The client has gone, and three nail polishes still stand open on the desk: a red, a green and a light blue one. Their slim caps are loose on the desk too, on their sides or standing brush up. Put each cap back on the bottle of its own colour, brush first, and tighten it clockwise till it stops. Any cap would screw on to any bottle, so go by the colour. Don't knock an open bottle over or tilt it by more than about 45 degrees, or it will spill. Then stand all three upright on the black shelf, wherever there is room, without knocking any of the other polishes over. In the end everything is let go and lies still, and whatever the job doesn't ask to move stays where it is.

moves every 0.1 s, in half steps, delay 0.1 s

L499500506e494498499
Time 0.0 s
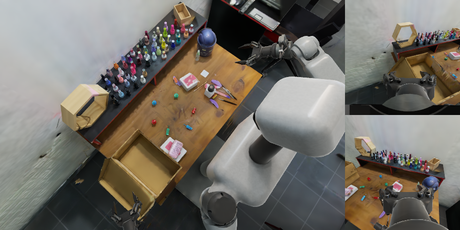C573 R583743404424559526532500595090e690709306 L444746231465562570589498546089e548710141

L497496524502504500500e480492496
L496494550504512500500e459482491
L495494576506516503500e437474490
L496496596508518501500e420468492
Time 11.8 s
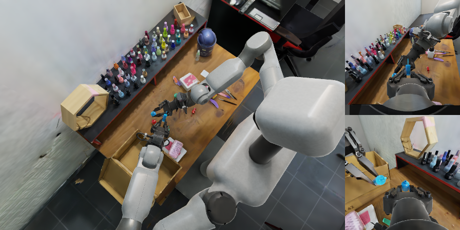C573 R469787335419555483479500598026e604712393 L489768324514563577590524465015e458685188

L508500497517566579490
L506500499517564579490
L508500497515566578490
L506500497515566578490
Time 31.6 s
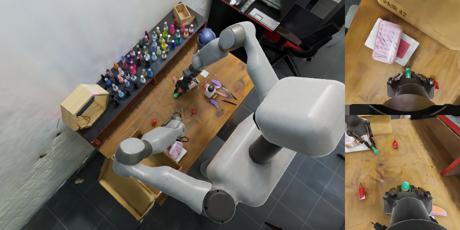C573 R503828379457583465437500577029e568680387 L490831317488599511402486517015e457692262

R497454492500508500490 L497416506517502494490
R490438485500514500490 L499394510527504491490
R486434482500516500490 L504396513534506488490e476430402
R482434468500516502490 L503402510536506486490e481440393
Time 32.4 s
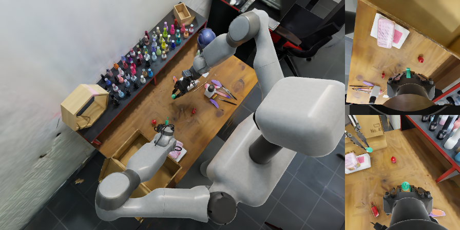C573 R499809370452584474453500588029e574661384 L488796324504587550402493520015e451674229

R469434440500516502490 L489416521536504486490
R469434438500516500490 L492420519534504486490
R469434438500514502490 L491420523534506488490
R469434438500514502490 L491426523534506488490
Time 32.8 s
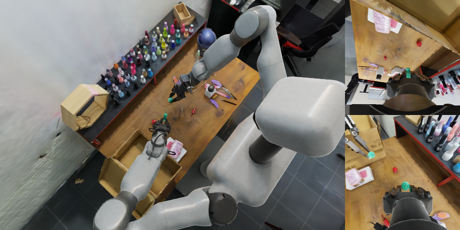C573 R493797359449584481465500594029e575652380 L487779329514570570403497524015e452673210

R473436438500514500490 L489428523536504486490
R481458459500506502490 L488460513513474457490
R490482483 L492492501487448426490
L500496500480444415490
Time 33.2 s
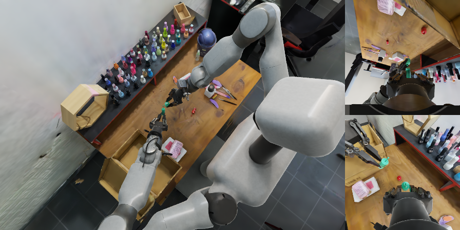C573 R489788350447583485472500596029e576645376 L486769332520555581402518512015e454677200

L504494500482444417490
L502496502482442417490
L504498500482442415490
L502496500480442415490
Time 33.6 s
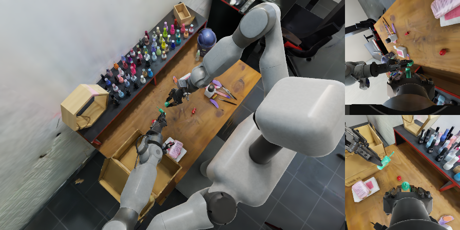C573 R489788350447583485472500596029e576645376 L486769332519554582436570468015e454682196

L502496500480442417490
L501494504482444417490
L502498500482442417490
L496498501480442417490
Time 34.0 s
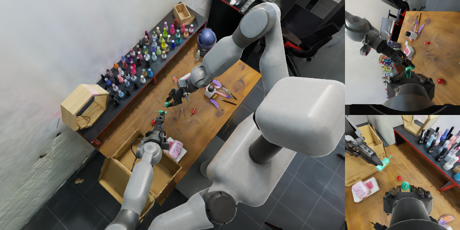C573 R489787350447583485472500596029e576645376 L488768332519555582507582443015e455687194

L498498500480442417490
L494498501482440417490
L496498501482442417490
L494500501480442417490
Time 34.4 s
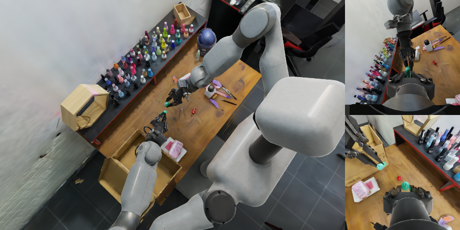C573 R489787350447583485472500596029e576645376 L489768332518555581574546452015e455691192

L492498501480442417490
R490478481500508500490 L491470509503470446490
R483454462500514500490 L488444519527496479490
R479440445500514500490 L486436518536504488490
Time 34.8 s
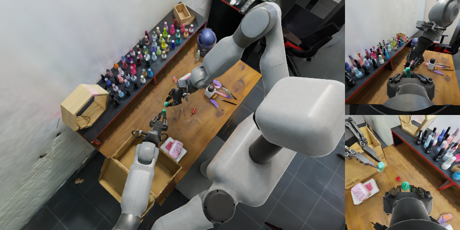C573 R488785349446583487477500597029e576644375 L489762334521549584597503474015e457695189

R478438449500514500490 L488440515534506488490
R481438457500514500490 L486446512534504488490
R484440466500514500490 L486446512534504488490
R489440474502514500490 L491452505534506486490e495498509
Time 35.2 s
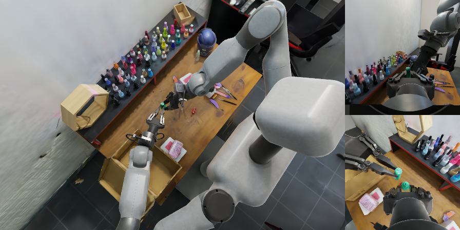C573 R484773341445584494490501599029e577637370 L488749337529524593595501470015e458697186

R492438481502514502490 L491450505534504486490e492494517
R496462487500506502490 L494480501517502494490
R499486492 L496498500
hold
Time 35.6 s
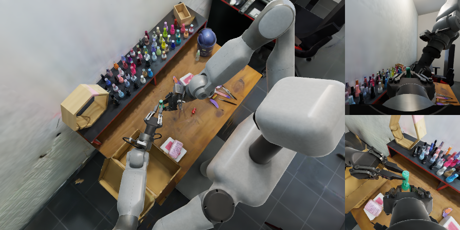C573 R483764338444583498497500600029e580632367 L487741338532505595595500468015e457697188

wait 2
R502498500 L500502502
R500496500 L498506504
R500490500 L498512504
R500486500 L500516502
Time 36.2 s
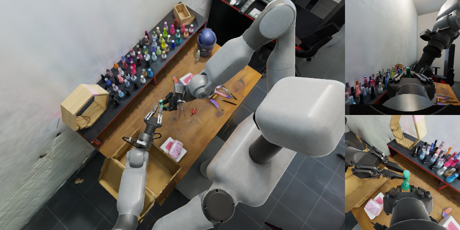C573 R483763338445583498497500600029e581632367 L486742339532505595595501468015e457697189

R498484500 L500516500e492490515
R498486498 L500516500e492488515
R498490498 L498510500
R498492498 L498508500
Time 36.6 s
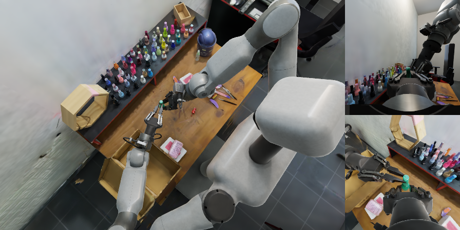C573 R483761338445583498497500600029e583631366 L487745339532505595595500468015e456696191

R500492498 L498508502
R500490500 L500510502
R500488500 L500512500
R498490498 L500510500
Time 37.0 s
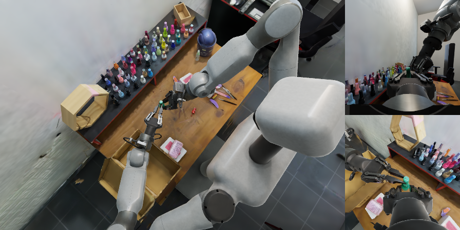C573 R483759338445583498497500600029e584630366 L487746339532505595595501468015e456696192

R498492498 L498510500
R500494498 L498508500
R498494498500484500490 L498508500498516498490e489492525
R499496496500466500490 L498508500498534498490e482490544
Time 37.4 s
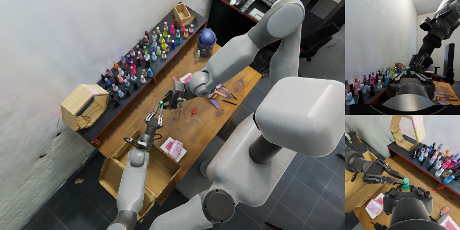C573 R484759338445584497495500600029e585629366 L487747338535504594594500465015e455696193

R492492501500462502490 L489504505500538502490
R492492503498462502490 L485504506500538502490
R492494501498462502490 L487504506500538502490
R492494503498462504490 L487506508500536502490
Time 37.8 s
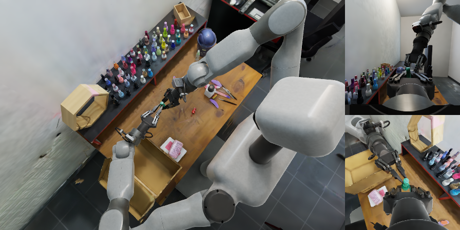C573 R484758337449584482466500594029e588631368 L488747337560504580580499440015e451696205

R494496501498462502490 L489506507500536502490
R494496503498462502490 L487506506500536502490
R492496503500462502490 L487506508500538500490
R494498503500462502490 L487508510500536500490
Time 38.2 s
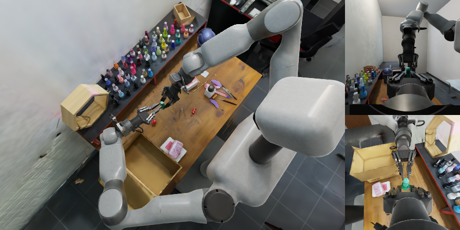C573 R484758336456584467441501580029e587634371 L488746337581504558558500419015e449698220

R494498501500462502490 L487508510498518502490
R494498499498460502490 L487508508
R500500500500500500490 L500500500500500500490
R500500500500500500490
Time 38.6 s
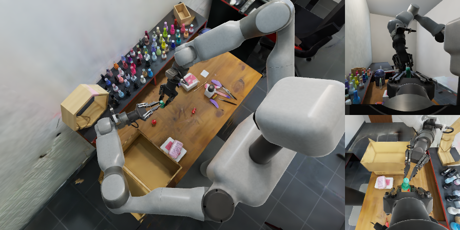C573 R484758337464583458424500565029e583637372 L487746338588504548548501412015e449701231

R507496495500490500490
hold
hold
hold
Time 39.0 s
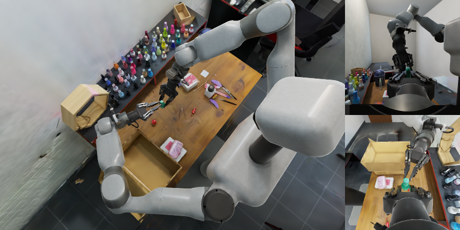C573 R484758337465583457423500564029e583637372 L487746338588504547547501412015e449701231

R498500498500494500490
R498500498500488500490
R500500500500500500490 L500500500
R500500500500500500490
hold
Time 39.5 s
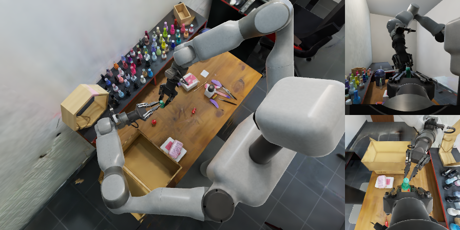C573 R484758337466584457421500562029e582637372 L487746338588504547547501412015e449701231

hold
hold
hold
L500500500500500500514
L500500500500500500514
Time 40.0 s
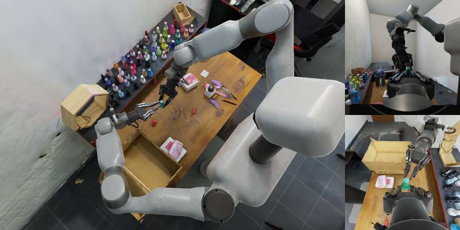C573 R484758337466583456421500561029e582637372 L487746338588504547547501412016e449701231

L500500500500500500512
hold
hold
hold
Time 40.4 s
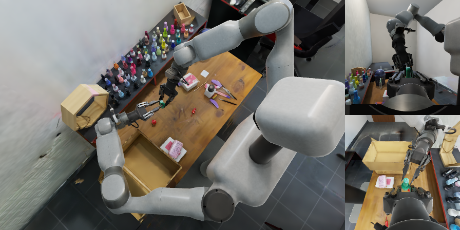C573 R484758337466583456421500561029e582637372 L487746338588504547547501412028e449701231

hold
L466470482500500500517
L432442465500500500517
L440452481502498502512
L478482497
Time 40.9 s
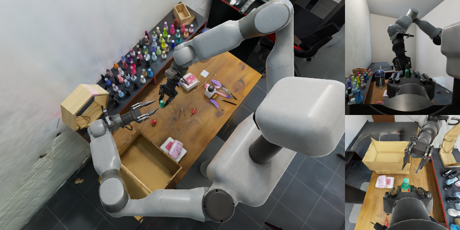C573 R484758337466583456421500561029e582637372 L480740334588504547547500412043e449699229

L504500500
L504500500
L504500500
L504498500
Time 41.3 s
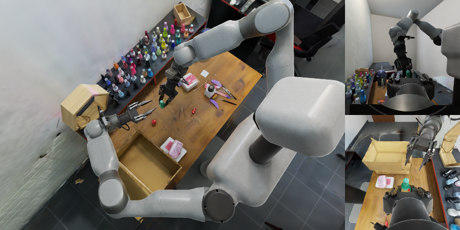C573 R484758337466583456421500561029e582637372 L478739333588504548548500412044e449698228

hold
hold
R487510525498508500490e494508503
R460540594494532499490e474528515
R439584686492558497490e453554524
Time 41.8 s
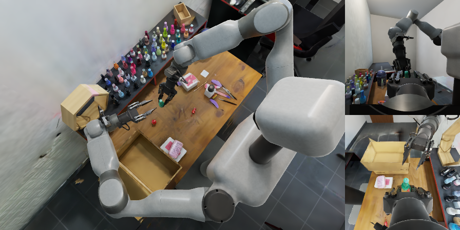C573 R481759341464583457424501565029e581639373 L478739333588504547547501412044e449698228

R448620760495572495490e440576531
R475628785502572496490e440586531
R503614756510560497490e451578524
R513576669510536497490e468554514
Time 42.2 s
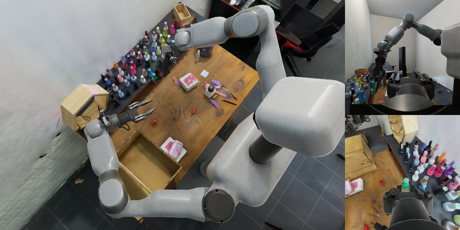C573 R472779391447582477463502593029e572651378 L478739333588504547547501412044e449698228

R510536570504512499490e485526506
R500510514
hold
hold
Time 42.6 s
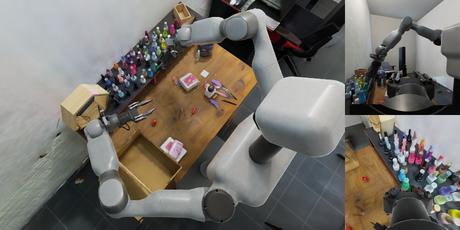C573 R474785406446583485473500596029e568657380 L478739333588504547547501412044e449698228

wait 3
R491508507
R480516516
R482520512
R491520505
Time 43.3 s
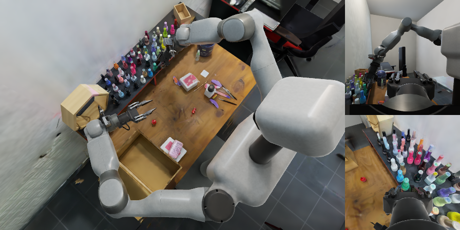C573 R471787408446583485472500596029e566660380 L478739333588504547547501412044e449698228

R498520500
R500518500
R500510500500500500514
R500502500500500500509
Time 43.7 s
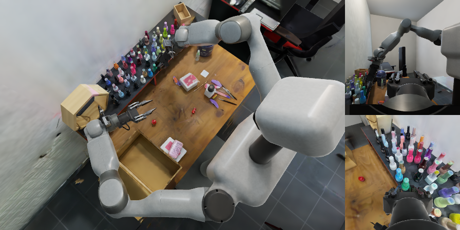C573 R471790408446583485472500596029e565662380 L478739333588504547547501412044e449698228

R500502500500500498507
hold
hold
hold
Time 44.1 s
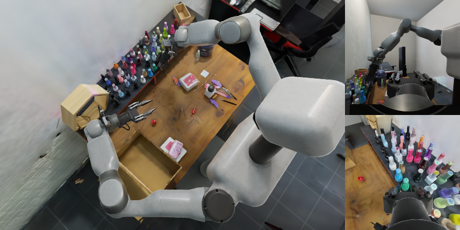C573 R470790408446583485472500596037e565662380 L478739333588504547547501412044e449698228

R526484505
R549466512
R571440527
R581426532
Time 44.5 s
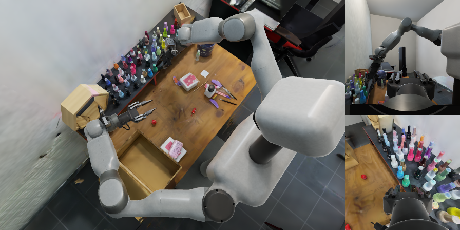C573 R477787409447583484472500596037e569658380 L478739333588504547547501412044e449698228

R589416517502502502515
R591414501502502502515
R555444495500502502510e577458495
R516476502e542490505
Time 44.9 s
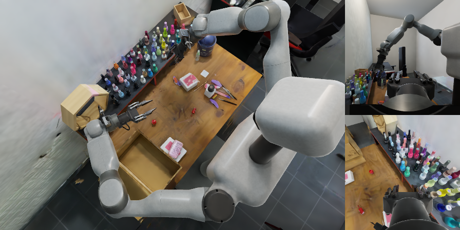C573 R493773411447584485472499596050e583646379 L478739333588504547547501412044e449698228

R500494500
hold
hold
hold
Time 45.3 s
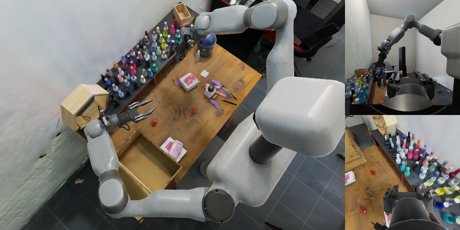C573 R494771411446583485473500596051e588645380 L478739333588504547547501412044e449698228

L503500506500498498500e500502502
L511502522497496496500e501502508
L521504541491494493500e502502518
L535508559485492490500e501502528
L546514572479490489500e502500534
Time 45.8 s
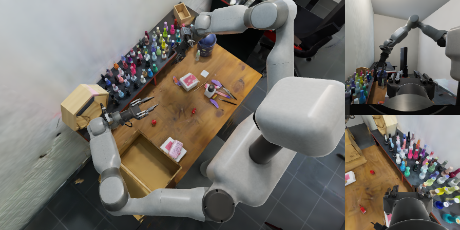C573 R494771411446583485473500596051e588645380 L481740340586503550550495414044e449699231

L556526581475488491500e505500543
L566538589471486492500e506500547
L576554590466486494500e508502553
L584570585462486499500e511502558
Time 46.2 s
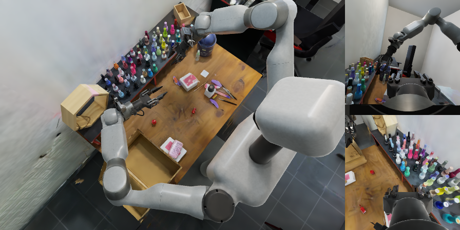C573 R494771411446583485473500596051e588645380 L492746358581509558558475423044e450699240

L590590573457486505500e513500560
L596604556457488509500e517500562
L598616538456490515500e520500565
L595624518455492523500e522500563
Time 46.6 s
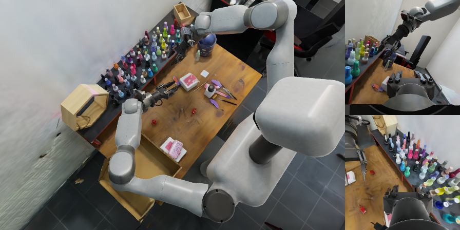C573 R494771411446583485473500596051e588645380 L510765373573531561568457440044e453699252

L587628497456496529500e525500561
L579624478460500531500e527500560
L565620462463502536500e527500558
L553610448467504538500e528500552
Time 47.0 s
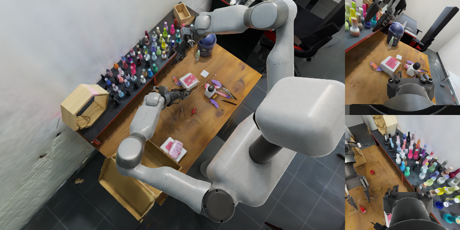C573 R494771411446583485473500596051e588645380 L526792373560563549579458456044e458699265

L541596443471508539500e528500548
L527580441477510538500e527500544
L517566446482510534500e526498537
L508552451484508530500e522498531
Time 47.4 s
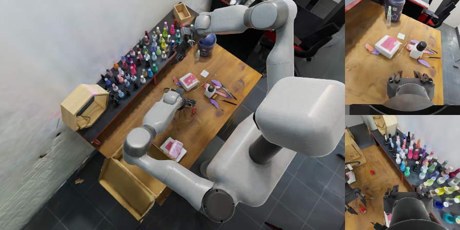C573 R494771411446583485473500596051e588645380 L533811362541585532587473459044e463699274

L503536462489508527500e519500527
L500524470492508519500e512500518
L500514482495504509500e507500509
L497508494e502500502
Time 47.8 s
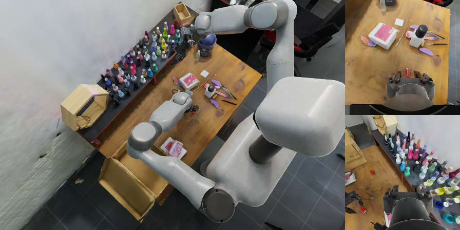C573 R494771411446583485473500596051e588645380 L534818355528593523588485456044e467699279

L496504498
L496502498
L496502498
L496502498
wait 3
R493506493500496500500e496506503
R475520473498488502500e485520510
R454542446498476504500e468542518
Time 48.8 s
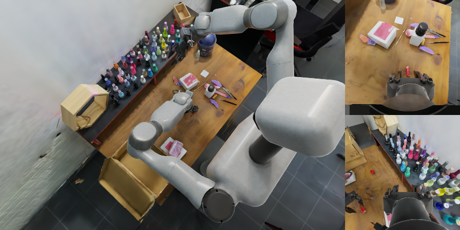C573 R493772410446583484470499596051e587646380 L534819354527594523589485456044e467699280

R438564418495466507500e451566524
R425580390491458509500e440588527
R425594370487454510500e436610528
R431600355484454512500e439626525
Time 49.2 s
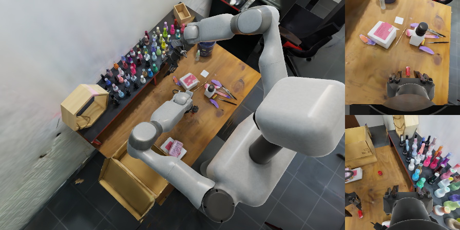C573 R480783393448579467447500585051e579660385 L534819354527594523589485456044e467699280

R444606348482456514500e447638518
R457602346480460516500e457646509
R473600356480466516500e468646502
R488590370480472514500e479640493
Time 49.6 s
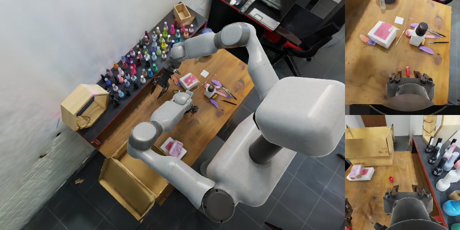C573 R470801364453568444424501565051e569685388 L534819354527594523589485456044e467699280

R500582389480478512500e487626488
R505568410483484510500e496608485
R508554434487490508500e500582486
R505532460491494505500e501550490
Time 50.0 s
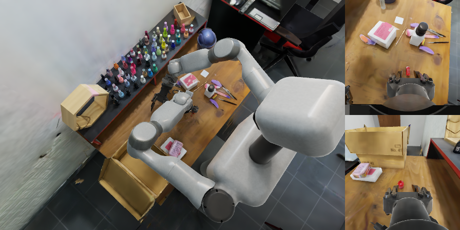C573 R470815344458557430415501552051e567707386 L534819354527594523589485456044e467699280

R504516482e501522494
R499504494
R499500496
hold
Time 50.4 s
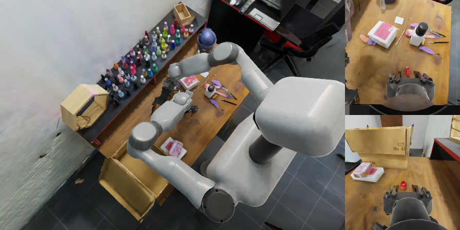C573 R470818341458555428414501551051e567713385 L534819354527594523589485456044e467699280

hold
R497510490 L504510502500500500493
R494518483 L506520503500500500493
R495524477 L510528503500502500495e519494525
R496522479 L510528503e523490529
R494522479 L505526505
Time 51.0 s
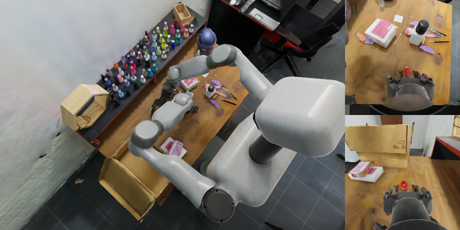C573 R469821338458555428414501551051e566715383 L535823354527594522588485456038e469700282

R492524481 L503526504
R493524479 L509528505
R496518483e501520492 L511520507
R496514485e503520494 L509514507
